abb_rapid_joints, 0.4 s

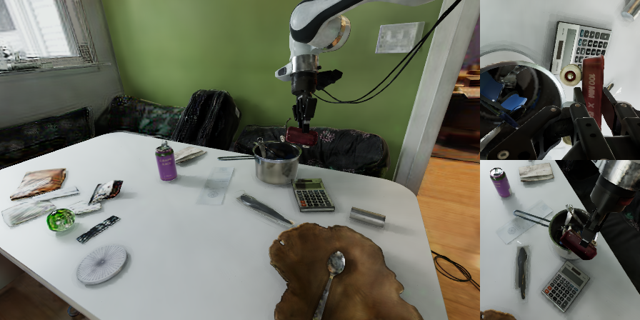R joints -23 48 24 -68 -3 96 -64, 669 -34 196, -30 25 -92, -80 46 39, 23. Camera 238 568 441, 71 -56 -43, -63 -78 -4
MoveAbsJ [-23.0,47.9,23.7,-67.8,-3.0,95.7,-63.9], vmax, fine, tool0;
g_MoveTo 22.8;

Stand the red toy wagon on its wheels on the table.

MoveAbsJ [-30.0,39.4,24.3,-85.2,2.3,100.6,-64.6], vmax, fine, tool0;
g_MoveTo 0.3;
